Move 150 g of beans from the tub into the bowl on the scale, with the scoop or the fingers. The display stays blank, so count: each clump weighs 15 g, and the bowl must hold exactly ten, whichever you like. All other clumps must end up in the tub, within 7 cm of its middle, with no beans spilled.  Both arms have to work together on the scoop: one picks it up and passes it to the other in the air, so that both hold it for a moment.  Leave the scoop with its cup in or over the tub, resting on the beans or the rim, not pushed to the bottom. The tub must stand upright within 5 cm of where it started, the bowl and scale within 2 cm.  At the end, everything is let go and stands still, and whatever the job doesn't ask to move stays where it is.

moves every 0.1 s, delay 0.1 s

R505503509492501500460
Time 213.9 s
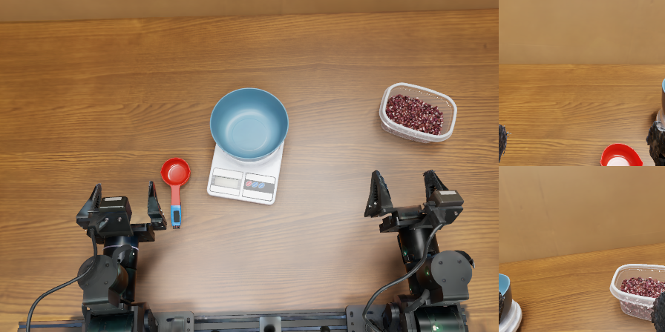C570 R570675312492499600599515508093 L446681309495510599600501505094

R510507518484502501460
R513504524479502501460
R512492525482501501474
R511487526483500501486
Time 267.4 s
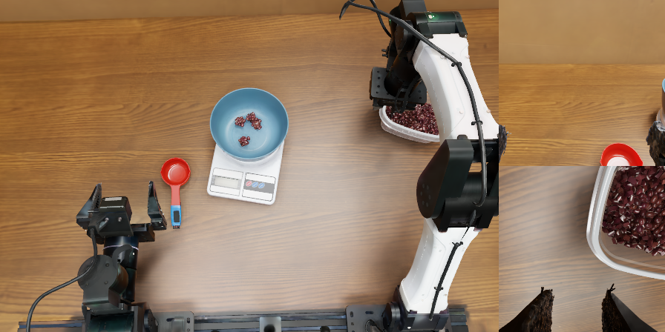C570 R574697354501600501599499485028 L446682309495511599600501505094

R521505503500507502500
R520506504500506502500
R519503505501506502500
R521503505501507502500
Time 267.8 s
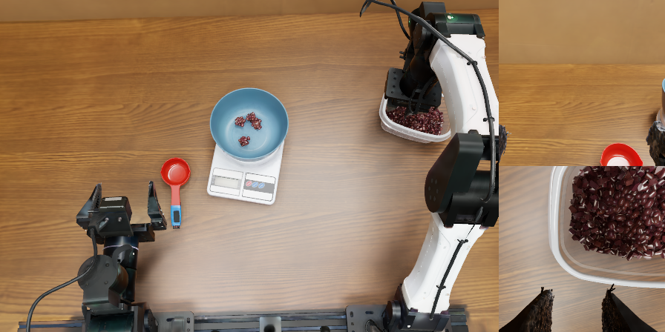C570 R582700354501600499597498478028 L446682309495511599600501505094

R517500506501505502500
R514498507502505502500
R512496507503504502500
R513496506503504502500
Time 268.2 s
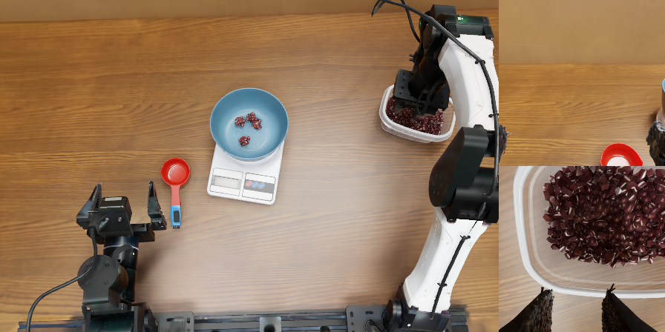C570 R586703354501600497596498474028 L446682309495511599600501505094

R513496506503504501500
R512496507503504501500
R511496508503504501500
R512496508503504501500
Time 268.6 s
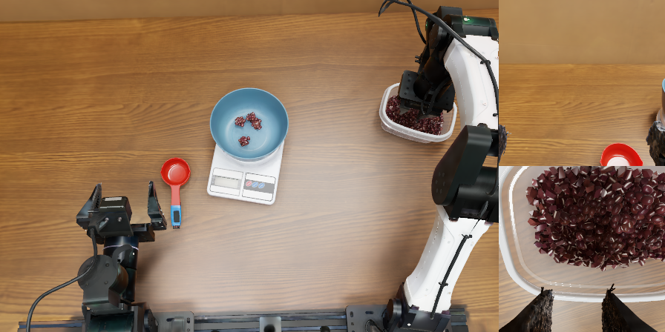C570 R589704354501600496596498471028 L446682309494511599600501505094

R510495507503504502500
R508494506503503502500
R505493506503503502500
R504492506503502501500
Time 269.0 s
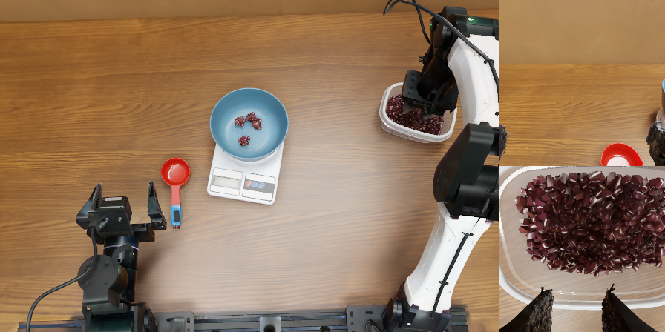C570 R591705355501600496595498469028 L446682309494511599600501505094

R504493505503502501500
R504493505503502501500
R503494503502502501500
R502495502
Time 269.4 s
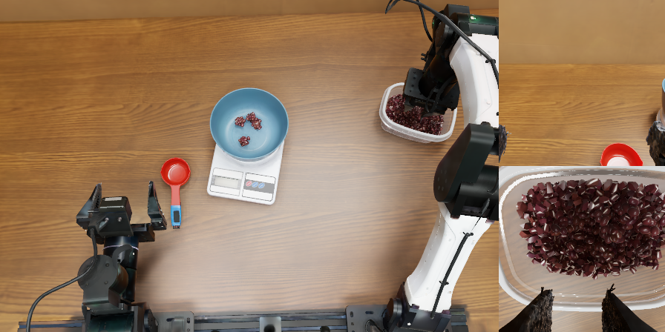C570 R592704356501600497595498469028 L446682309494511599600501505094

R500497501
hold
hold
hold
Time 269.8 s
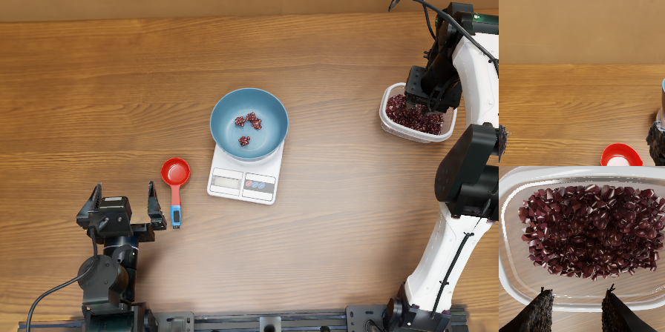C570 R592703356500600499595499468028 L446682309494511599600501505094

hold
R499508499498500501500
R498517499496501502500
R497526498494501502500
R497532497492501503500
R497533496494501502500
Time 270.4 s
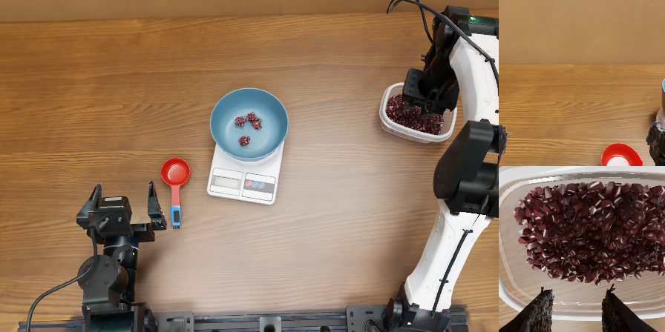C570 R592707356498600495594500467028 L446682309494511599600501505094

R497531497496500501500
R498527495
R497527492496500501500
R499529493497500500500
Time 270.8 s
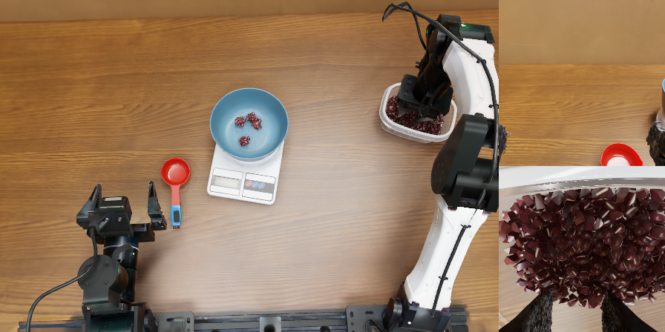C570 R591714357497600494594500466028 L446682309494511599600501505094

R501530496499500500500
R504529496499500499500
R507528495499500499500
R509525495499499499500
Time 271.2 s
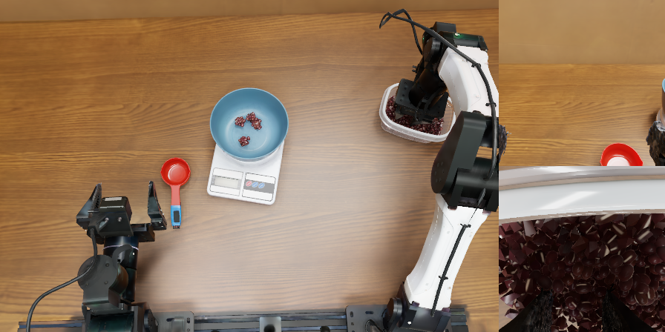C570 R592720359498600497594501466028 L446682309494511599600501505094

R510524493498499499500
R510523491497499499500
R511523491497498498500
R511521492498498498500
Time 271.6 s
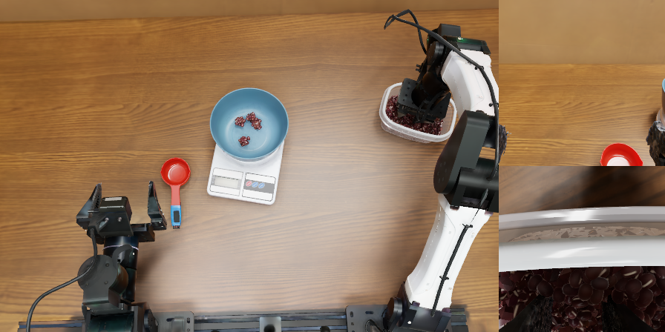C570 R594722361498600502594503465028 L446682309494511599600501505094

R511520492498498498500
R512518493499499497500
R512517494499499497500
R513515496499499496500
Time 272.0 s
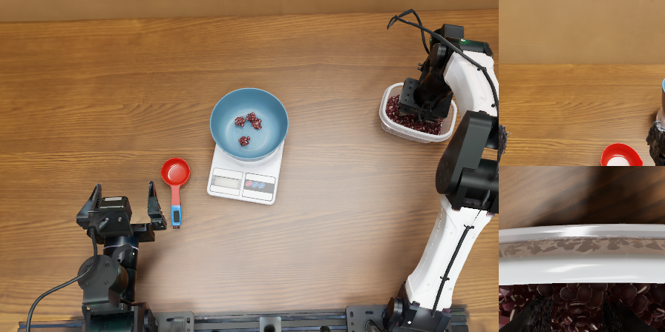C570 R595722362498600505594504466028 L446682309494511599600501505094

R514513497500499496500
R513513497499499496500
R512514496499499496500
R512514495499499496500
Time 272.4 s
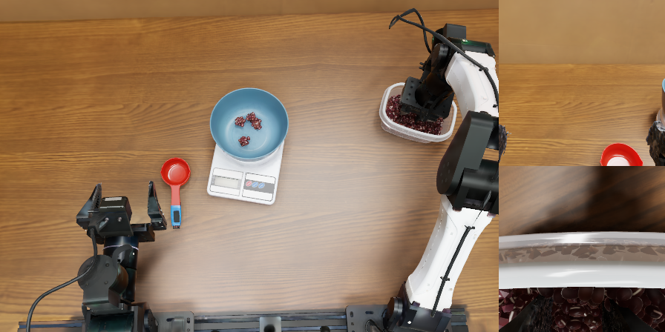C570 R596721362498600506594504466028 L446682309494511599600501505094

R512514495499499496500
R511514495498499496494
R511515494498500496494
R510515494498500496488
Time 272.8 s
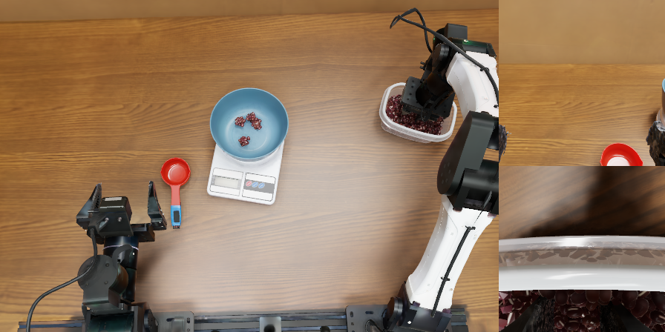C570 R597721363498600507594504466025 L446682309494511599600501505094

R509515494498499496488
R509515492497499496489
R509514493497499496491
R509511494497500496494
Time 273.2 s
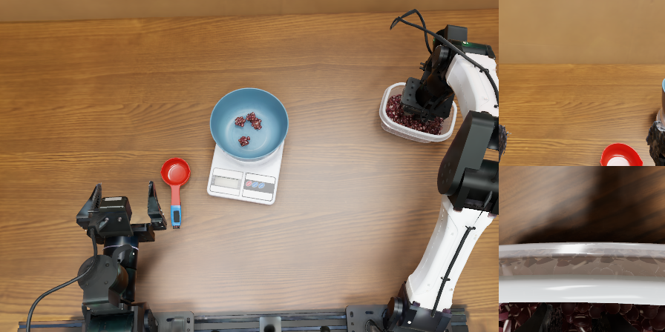C570 R597722363498600508594505467016 L446682309494511599600501505094

R509509494497500496494
R508505493497500496504
R506501493497500497500
R505489493498501497500
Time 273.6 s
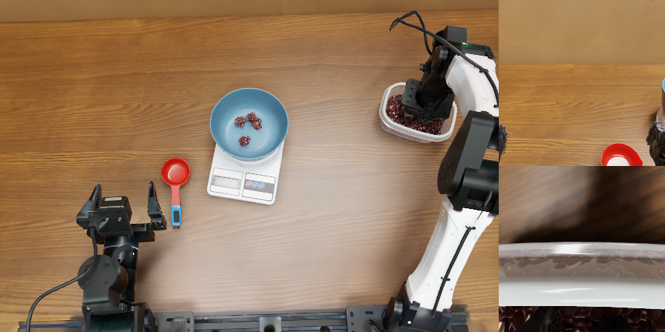C570 R597723362499600507594503467016 L446682309494511599600501505094

R504478494498501498500
R504461495
R502444498
R499433503504499499500
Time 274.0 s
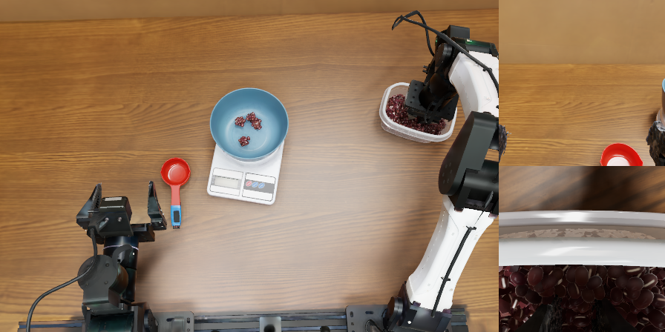C570 R599720359500600501594500466016 L446682309494511599600501505094

R497426506507499499500
R495428506508499499500
R493432505509499500500
R493446505509499500500
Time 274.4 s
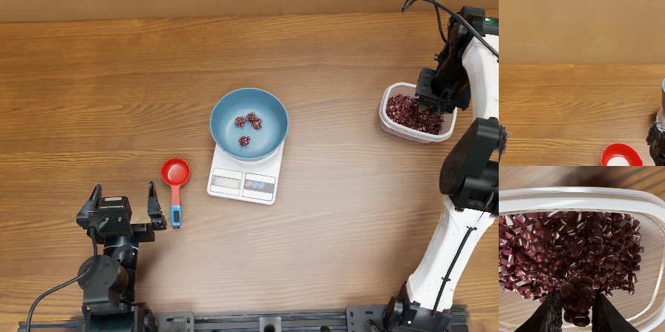C570 R600706358501600498594498466016 L446682309494511599600501505094

R493459505509499500500
R492467504508499500500
R492470502507499501500
R492470502507499501500
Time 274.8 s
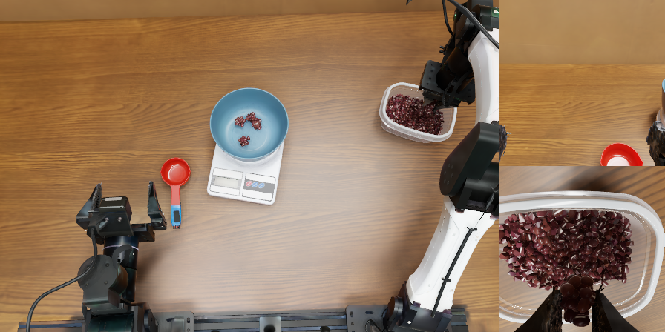C570 R600702359502600500594498466016 L446682309494511599600501505094

R492470502506499501500
R492473502506499501500
R493482504505499501500
R494492502
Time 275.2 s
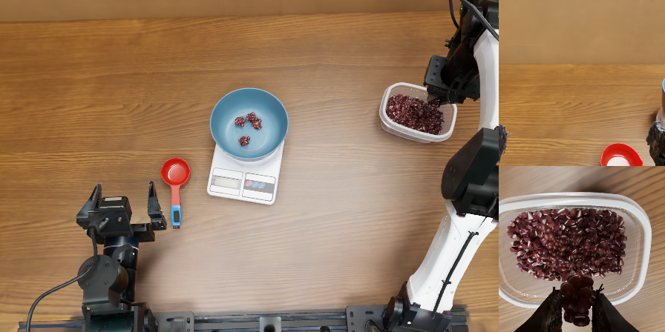C570 R600695359503600504594498465016 L446682309494511599600501505094

R496500502
R496503501
R497504501
R497505500
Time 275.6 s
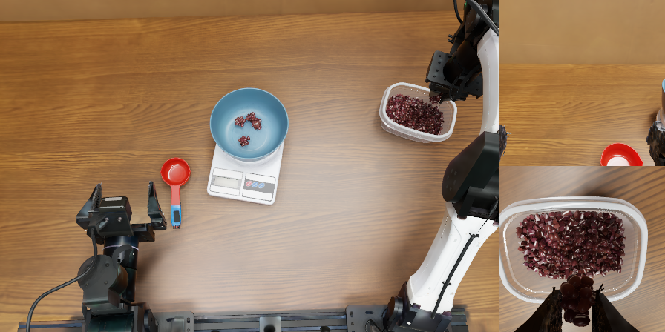C570 R600693359503600506594500465016 L446682309494511599600501505094

R498505500
R499505500
R500505499
R500505500
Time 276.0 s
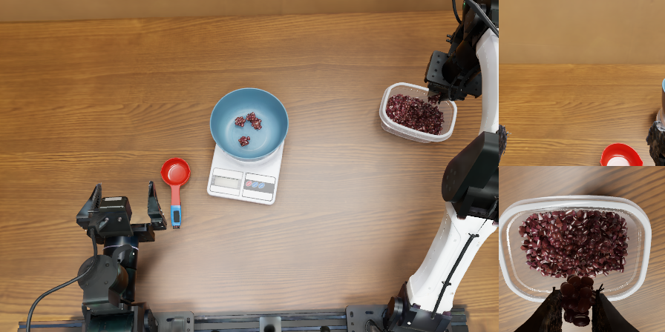C570 R599693359502600506594500466016 L446682309494511599600501505094

R500505499
R500504500
R489503498499497500490
R477501496500493500490
R468500493500491500490
R466493493502490500490
R468483494505490500490
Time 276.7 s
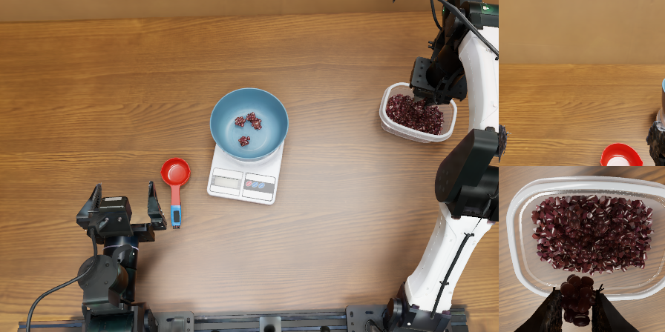C570 R591697358501600502596499472016 L446682309494511599600501505094

R469479494507490500490
R468481494506490500490
R468485493505489500490
R468488493505489500490
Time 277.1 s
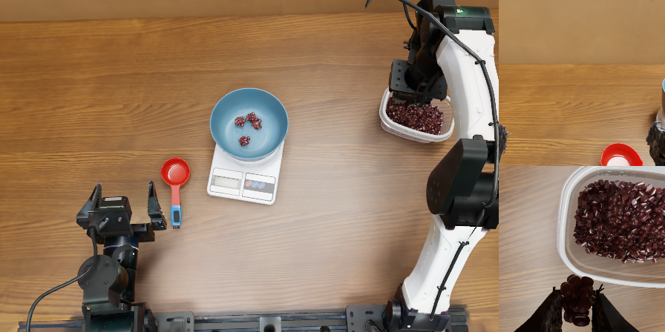C570 R580694356501600505598500483016 L446682309494511599600501505094

R468488492505489500490
R468487492505490500490
R468486493505490501490
R468488493505490501490
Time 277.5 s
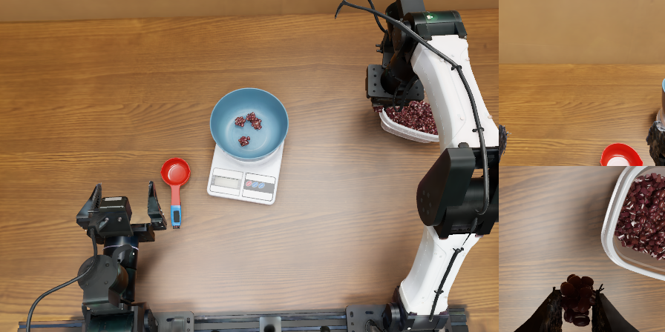C570 R568693355500600507600501494016 L446682309494511599600501505094

R469489493505490501490
R468489492504490501490
R468489493504490501490
R465489493505489501490
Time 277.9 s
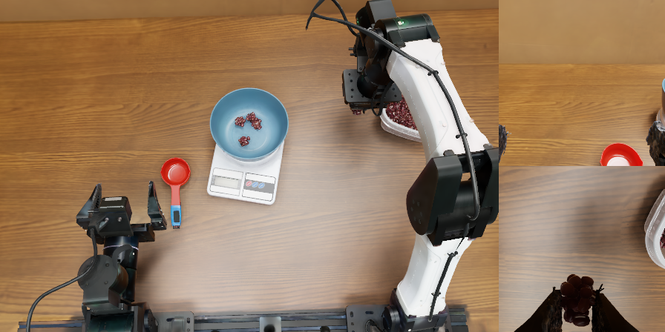C570 R557693353498600508600501505016 L446682309494511599600501505094

R462489492506488501490
R460489491506487501490
R473490493505490501490
R474490494505491500490
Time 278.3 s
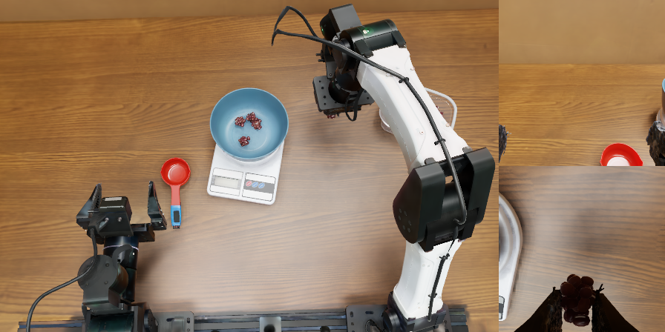C570 R543692351496599510598502519016 L446682309494511599600501505094

R469490493505490501490
R464490494505488501490
R472490496505490501490
R471490499506491501490
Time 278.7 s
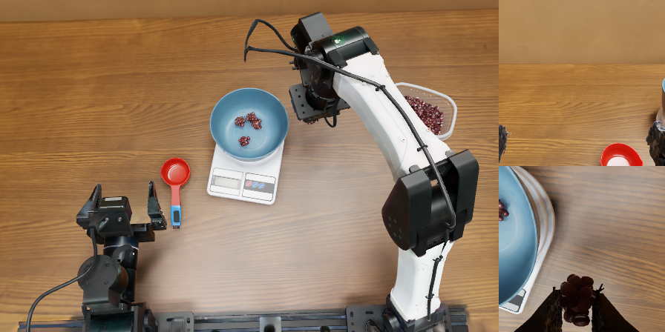C570 R532692347495599511595502530016 L446682309494511599600501505094

R467492500506490501490
R461492501506488501490
R470496502504491500490
R475505501503492499490
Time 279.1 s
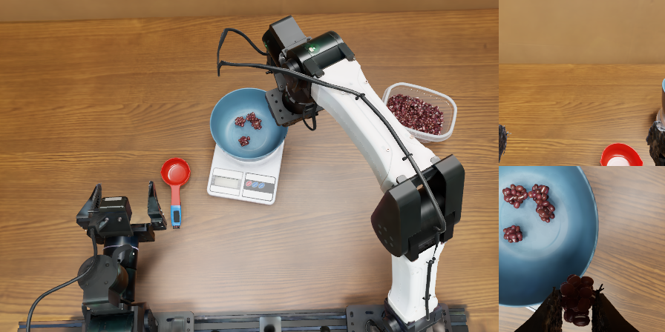C570 R520689346491599515591502540016 L446682309494511599600501505094

R477510500502492499490
R478517501502492499490
R477523502503491499490
R485531502502494499490
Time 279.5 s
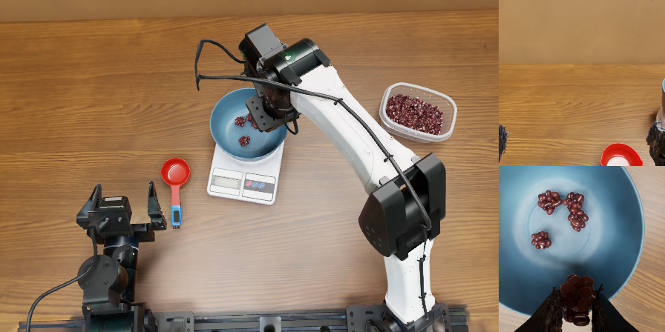C570 R511692345489598516588502548016 L446682309494511599600501505094

R496539499500497497490
R503544497498499496490
R505544497498499496490
R506538497498499497490
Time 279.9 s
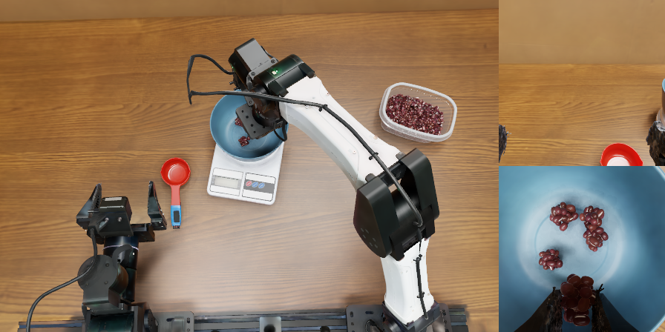C570 R508701346487598518586502551016 L446682309494511599600501505094

R506533497498499497490
R505522498499499497490
R505515498
R505511499499500497514
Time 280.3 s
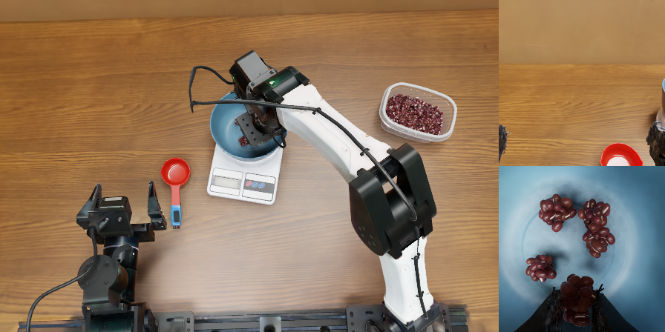C570 R508708345488598517586502551016 L446682309494511599600501505094

R505510499499500497514
R504510499500500498510
R504510499
R505509499
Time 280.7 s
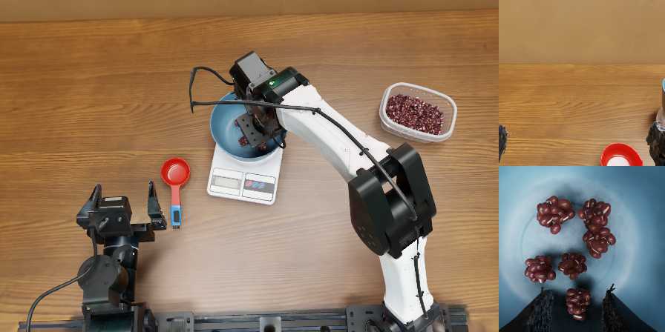C570 R508709345488598516586502551028 L446682309494511599600501505094

R504505500
R502491501
R502479501
R500467502
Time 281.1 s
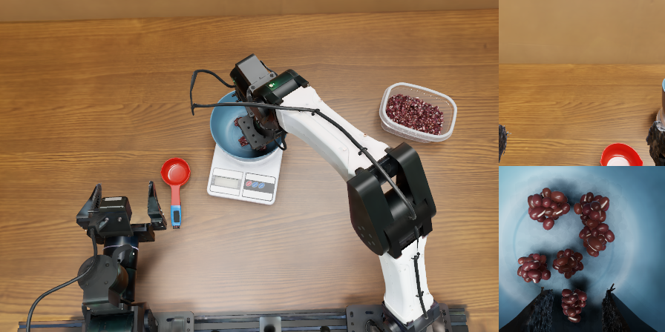C570 R509710344490598515586501551028 L446682309494511599600501505094

R496457507503500501500
R496453508504500502500
R497454507503500502500
R503458506502503502500
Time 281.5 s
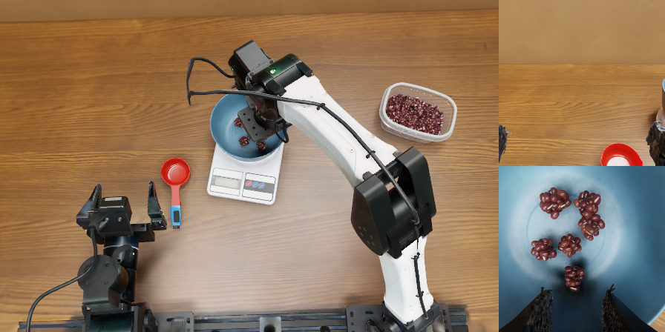C570 R510699344492599514586500551028 L446682309494511599600501505094

R508460508502506502500
R518471508500509502500
R526478510500511502500
R535487511499513502500
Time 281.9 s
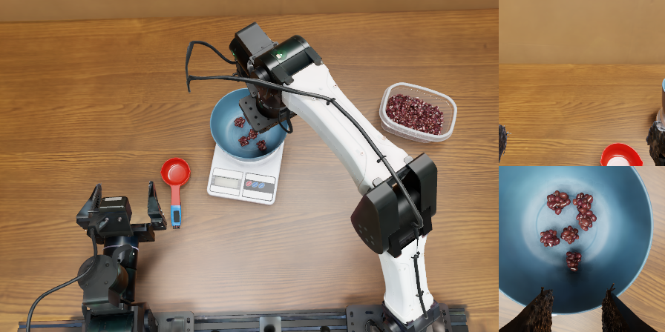C570 R511690344492599514587500550028 L446682309494511599600501505094

R537488510500513502500
R537489506499513502500
R538488502499513502500
R537484502500513503500
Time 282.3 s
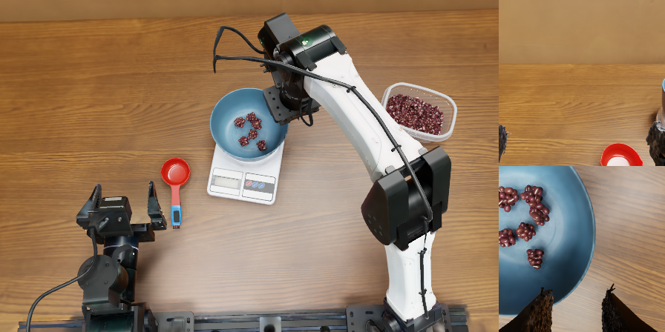C570 R523692348496599510593500538028 L446682309494511599600501505094

R537482502501513503500
R536481502502513503500
R536482502501513503500
R536483502501513503500
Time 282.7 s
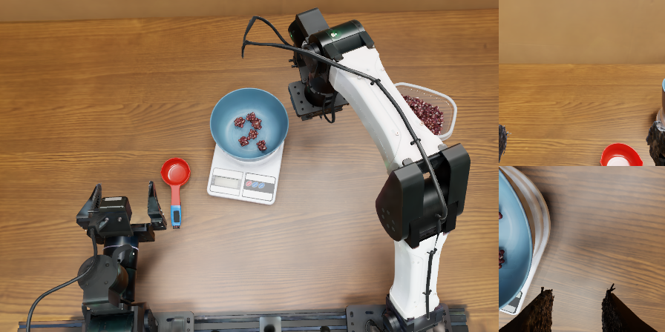C570 R535693350498600508597500526028 L446682309494511599600501505094

R536485502501513503500
R536486501501513503500
R536486501501512503500
R536486501502512503500
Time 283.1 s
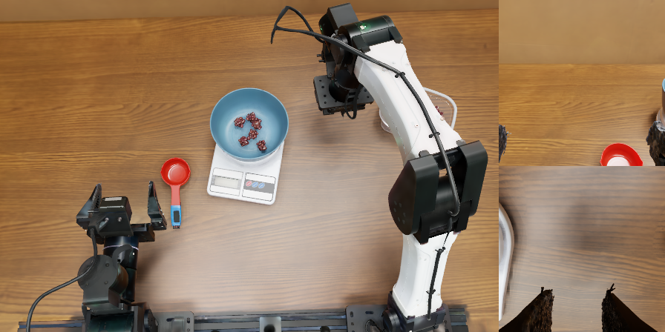C570 R547694352500600506599500514028 L446682309494511599600501505094

R535487501502512503500
R534488501501512503500
R534489502501513503500
R533491503501513503500
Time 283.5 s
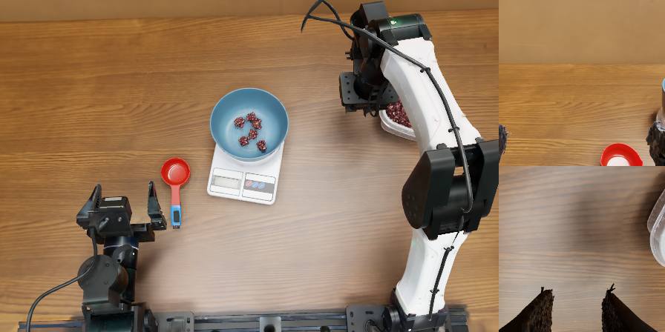C570 R559696353500600504600499503028 L446682309494511599600501505094

R533494503501513503500
R532498504500513502500
R532501504499513502500
R532505505498513502500
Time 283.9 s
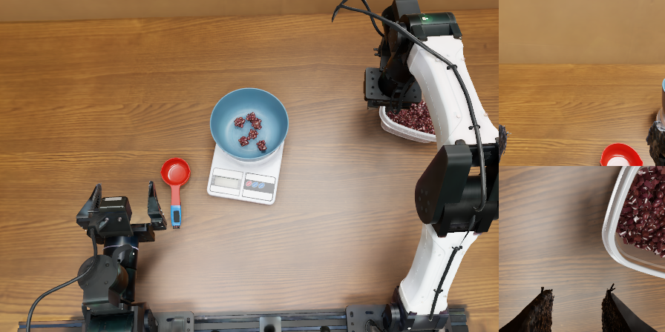C570 R571696354501600504600499491028 L446682309494511599600501505094

R533506506499513502500
R522500505500509502500
R520498506501508502500
R518498508502508502500
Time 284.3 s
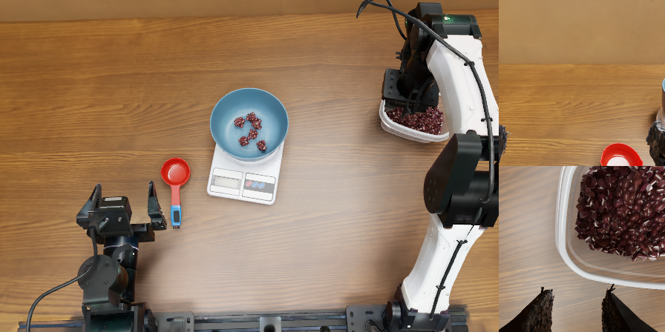C570 R580700354501600500598499481028 L446682309494511599600501505094

R520499507501509502500
R516498505501508502500
R513497505501507501500
R511496505501506501500
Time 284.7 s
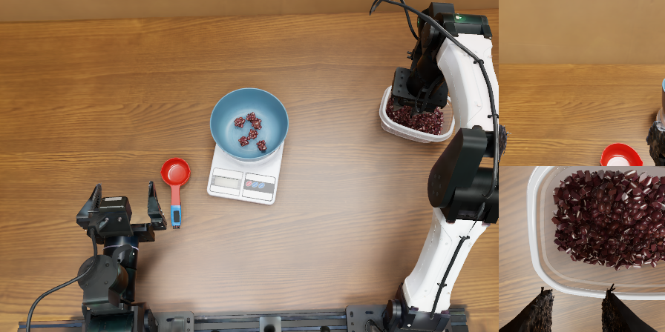C570 R585702356501600499597499475028 L446682309494511599600501505094

R511496505501506501500
R512496504501506502500
R512496503501506502500
R512496504501506502500
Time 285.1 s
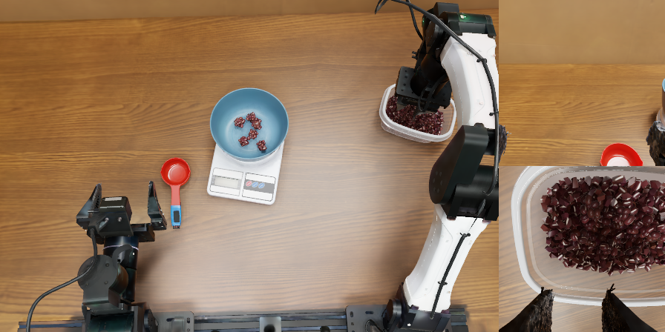C570 R587703356501600498596499472028 L446682309494511599600501505094

R511496504501506501500
R508495504502505501500
R505494503502504501500
R504493503502503501500
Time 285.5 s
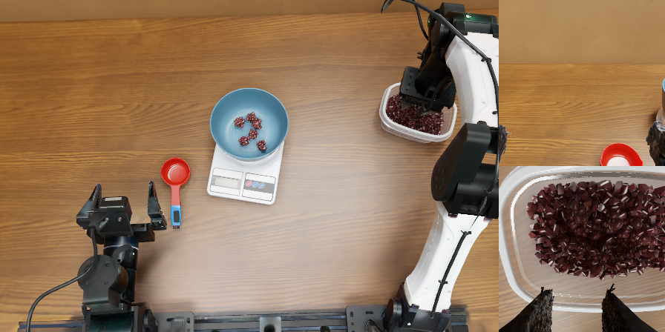C570 R590704357501600497595499470028 L446682309494511599600501505094

R504493502502503501500
R504493502502503501500
R504493503502503501500
R503493503502503501500
R501494502
R500497500
